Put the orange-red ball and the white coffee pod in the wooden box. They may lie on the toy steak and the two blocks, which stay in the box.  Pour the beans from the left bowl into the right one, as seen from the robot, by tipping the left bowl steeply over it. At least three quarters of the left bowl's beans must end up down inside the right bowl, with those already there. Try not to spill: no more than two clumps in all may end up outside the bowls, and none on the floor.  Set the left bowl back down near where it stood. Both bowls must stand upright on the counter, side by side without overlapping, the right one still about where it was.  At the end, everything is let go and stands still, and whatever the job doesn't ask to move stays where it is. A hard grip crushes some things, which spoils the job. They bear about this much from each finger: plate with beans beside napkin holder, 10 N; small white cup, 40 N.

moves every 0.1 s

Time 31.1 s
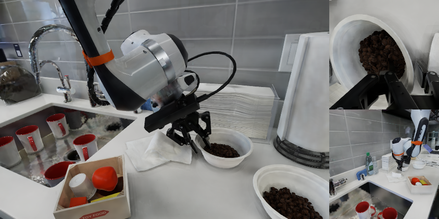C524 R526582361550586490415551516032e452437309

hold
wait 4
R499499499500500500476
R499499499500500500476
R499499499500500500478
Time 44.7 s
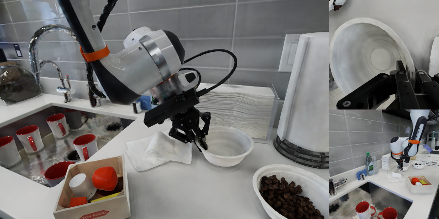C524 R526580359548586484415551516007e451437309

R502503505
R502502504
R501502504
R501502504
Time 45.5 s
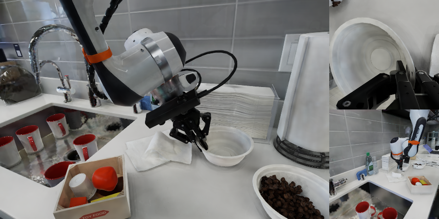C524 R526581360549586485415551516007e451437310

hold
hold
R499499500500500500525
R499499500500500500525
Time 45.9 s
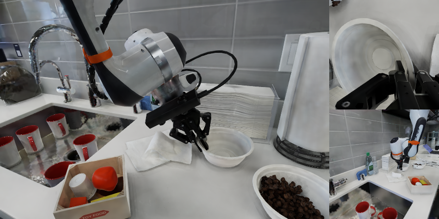C524 R526581360549586485415551516015e451437310

R499499500500500500522
R500499500500500500513
hold
hold
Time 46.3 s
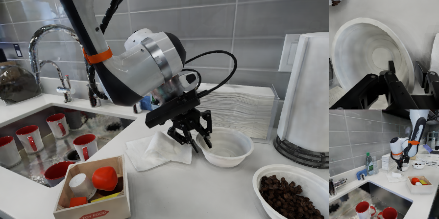C524 R526581360549586485415551516032e451437309

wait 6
R494490501
R489480503
R482468504
R475459504
R468448497
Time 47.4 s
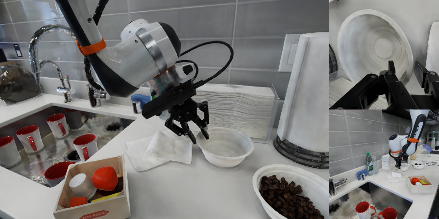C524 R524574364549586487416551518032e447434306

R464441491497500501500
R463437482497500501500
R463437476497500501500
R467446473497500501500
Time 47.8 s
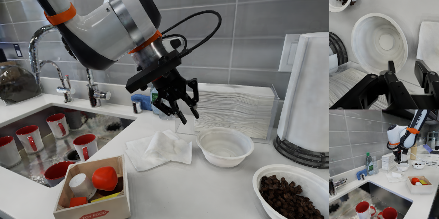C524 R517557364549586487416551518032e437427296

R470455474496500501500
R477472478496499501500
R483486483496499502500
R487496486496499502500
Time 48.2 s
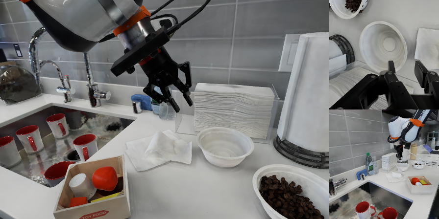C524 R512548361550586487416552518032e429424288

R490500488496500502500
R492501490497500502500
R493500491497500502500
R494498493497500502500
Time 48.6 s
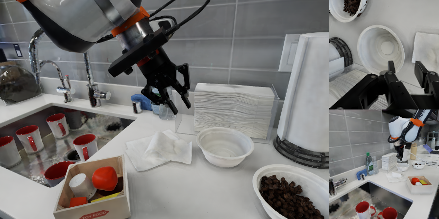C524 R511549359549586486416551517032e429424287

R496497495
R498497497
hold
hold
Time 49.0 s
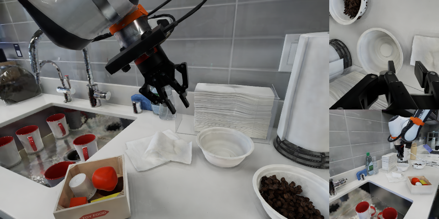C524 R510548358548586484415550516032e428424286

hold
hold
hold
hold
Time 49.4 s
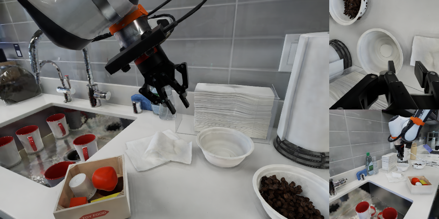C524 R510548358548586484415550516032e428424286

hold
R501501502
R500501502
R500501502
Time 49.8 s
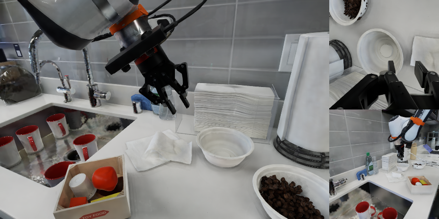C524 R510548358548586484415550516032e428424286

R501501502
hold
hold
hold
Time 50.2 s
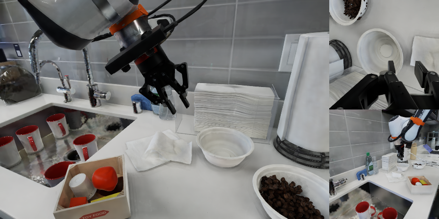C524 R510548358548586484415550516032e428424286

hold
R501501502
R501501502
R501501502
done
